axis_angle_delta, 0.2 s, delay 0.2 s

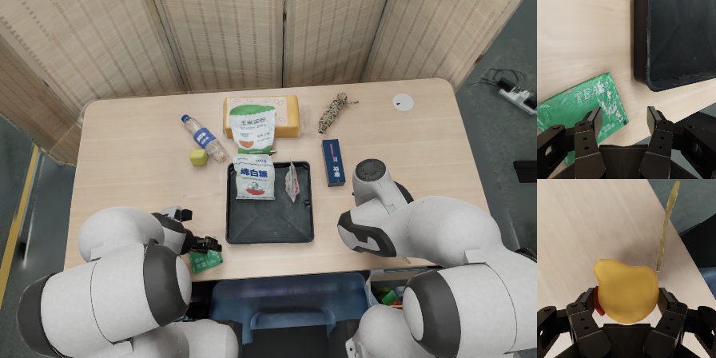R 342 -254 83, -12 -24 -96, -90 43 0, 68. L 271 241 52, -1 -55 -84, 1 -84 55, 50. Camera 34 48 1194, 38 1 -93, 0 -100 -1

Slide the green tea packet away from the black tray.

right position: 0.9 -1.9 -3.3; rotation: -0.87 0.38 -0.29 4.5; gripper: 2.8
left position: -0.1 0.5 -1.8; rotation: 0.64 -0.19 -0.75 2.0; gripper: 5.0
